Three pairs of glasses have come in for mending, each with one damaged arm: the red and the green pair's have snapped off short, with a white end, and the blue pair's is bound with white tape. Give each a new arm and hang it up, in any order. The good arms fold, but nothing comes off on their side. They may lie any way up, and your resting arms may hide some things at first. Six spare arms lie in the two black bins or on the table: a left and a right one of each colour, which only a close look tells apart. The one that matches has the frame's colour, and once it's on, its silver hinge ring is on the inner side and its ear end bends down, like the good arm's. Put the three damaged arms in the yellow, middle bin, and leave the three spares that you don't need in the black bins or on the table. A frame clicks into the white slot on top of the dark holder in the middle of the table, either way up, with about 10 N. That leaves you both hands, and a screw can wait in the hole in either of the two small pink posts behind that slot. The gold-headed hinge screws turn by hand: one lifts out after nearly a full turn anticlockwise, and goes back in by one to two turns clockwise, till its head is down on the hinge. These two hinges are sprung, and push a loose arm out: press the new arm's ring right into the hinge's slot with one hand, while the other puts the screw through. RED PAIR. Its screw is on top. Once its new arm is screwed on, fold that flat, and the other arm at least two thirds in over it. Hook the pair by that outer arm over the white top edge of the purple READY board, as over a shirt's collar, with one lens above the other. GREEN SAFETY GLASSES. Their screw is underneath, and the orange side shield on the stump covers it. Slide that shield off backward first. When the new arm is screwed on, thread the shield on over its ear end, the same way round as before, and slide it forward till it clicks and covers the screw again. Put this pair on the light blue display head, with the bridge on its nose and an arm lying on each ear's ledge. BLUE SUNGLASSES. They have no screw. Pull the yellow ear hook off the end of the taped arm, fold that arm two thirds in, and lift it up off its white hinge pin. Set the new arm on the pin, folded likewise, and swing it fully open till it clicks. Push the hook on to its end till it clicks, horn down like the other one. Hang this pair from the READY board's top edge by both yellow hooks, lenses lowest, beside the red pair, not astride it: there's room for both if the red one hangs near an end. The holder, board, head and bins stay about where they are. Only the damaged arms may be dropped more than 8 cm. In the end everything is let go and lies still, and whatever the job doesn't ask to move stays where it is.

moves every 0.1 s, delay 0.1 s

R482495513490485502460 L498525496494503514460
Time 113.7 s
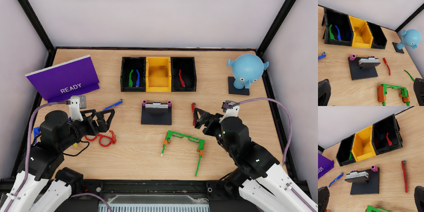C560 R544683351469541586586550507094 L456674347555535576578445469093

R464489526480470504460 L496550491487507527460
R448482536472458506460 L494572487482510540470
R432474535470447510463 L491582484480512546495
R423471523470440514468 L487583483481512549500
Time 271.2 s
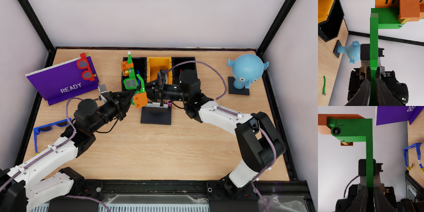C560 R482675370402507516505599487007 L480674367570507571496401514007

R506501510500505500494 L497501501500499500494
R506501510500505500494 L497501501500499500494
R506501509500505500494 L498501500
R506501509500505500494
R506501509500505500494
R505501509500504500494
R505501509500504500494
R505501509500504500494
R505501509500504500494
R505501509500504500494
R505501508500504500494
R505501508500504500494
R505501509500504500516
R505501509500504500516
R505501508500504500515
R496502495
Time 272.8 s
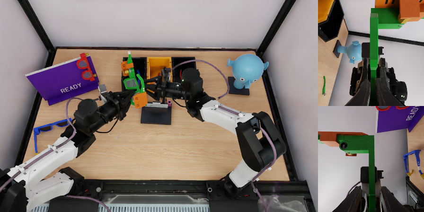C560 R486675375403507524504599487022 L480674367570507571496401514007

R505501481499494500500
R521501476499493499500
R540501475501494496500
R551497474505494493500
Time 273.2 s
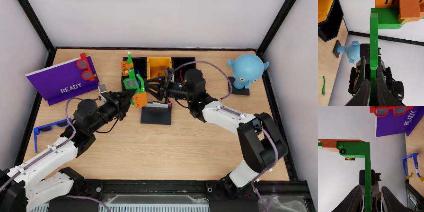C560 R489676375404508526504599486022 L480674367570506571496401513007

R555503470514493479500 L505511504509512512494
R555517463520492465500 L511519507519524523494
R555530458524491454500 L517527511528535533494
R557533458526491448500 L523525508534543537494
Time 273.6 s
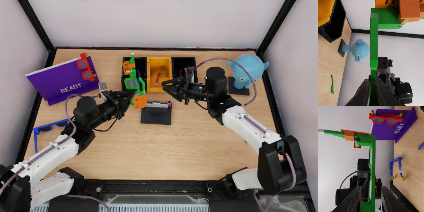C560 R508673370407522530525597506022 L480682370576514563512401508007

R563537458528492444500 L529511503539550536494
R568540457529493441500 L529506500542552535494
R570539456529493440500 L526515498540552536494
R570536459529493441500 L522527497536551538494
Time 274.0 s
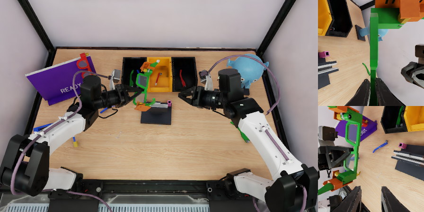C560 R524678362423550540563572530022 L487684375590524537536412469007

R571534463528494441500 L518536496534550540494
R572536465528496442500 L516541496533551542494
R553534473516497456500 L515543494533553544494
R533528482506497471500 L515545492533554546494
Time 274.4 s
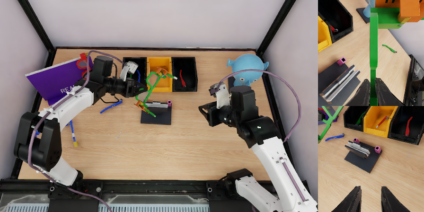C560 R543683353454564561587518547022 L492689380588544516542442431007

R514518492499497484500 L513548491534556549494
R504519494494497491500 L509550491534556551494
R500517493494497495500 L500551488526546544494
R498515492494497497500 L491550485518535536494
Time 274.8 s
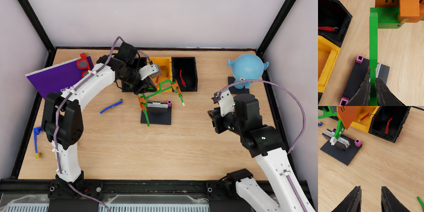C560 R550685352466567566588499547022 L501698384568573502518487402007

R497513492494497499500 L483537485507521524494
R498509494495498500500 L485522489502512515494
R498505496497499501500 L489511492499506509494
R498502498 L493507492497504506494
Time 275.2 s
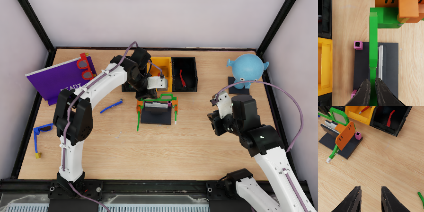C560 R550688350467570563587498549022 L500708381551586501497503400007

R498500499 L494506491495503505494
R498498500 L494505491495502504494
R498498500 L495505491495501503494
R499498500 L496504492495501503494
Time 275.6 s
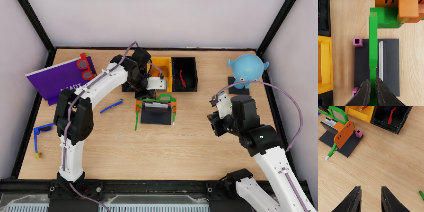C560 R550689350466571561587499549022 L499709381549587500494503400007

R499498500 L498502494496500502494
R500498501 L499501497
R500498501
R500498501
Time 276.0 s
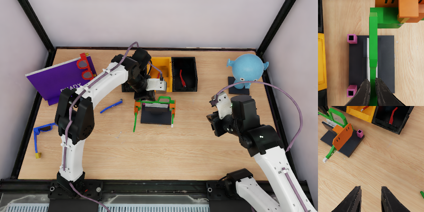C560 R549689349465571561587500550022 L498709379546589496494499400007

R500498501
R500498501
hold
hold
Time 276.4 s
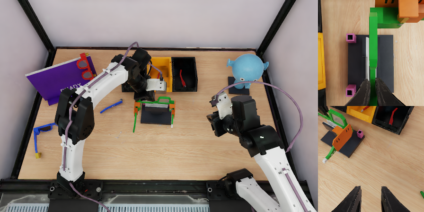C560 R549688349465571561587500549022 L498709379546589496494498400007

hold
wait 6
L502501499502500500494
L504502498503500501494
L503507498
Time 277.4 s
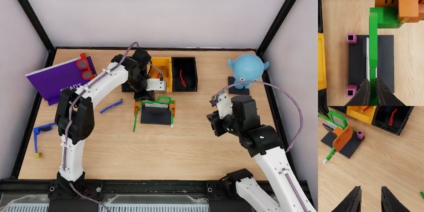C560 R549688350465570562587500549022 L498709380547588496494499400007

L501512497
L499516496
L497519495
L497520496
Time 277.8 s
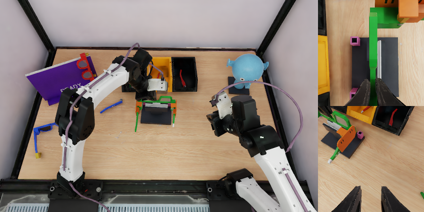C560 R549688350465570562587500549022 L499711381547588499494502400007

L497520497
L497518497
L497519497
L496521496
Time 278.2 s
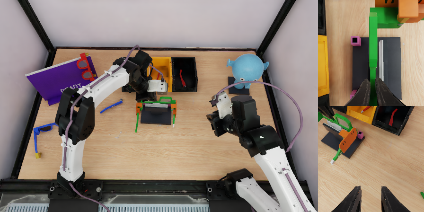C560 R549688350465570562587500549022 L500713381548588500494503400007

L496524495498499503494
L495526495497499503494
L495527495497500503494
L495527495497500503494
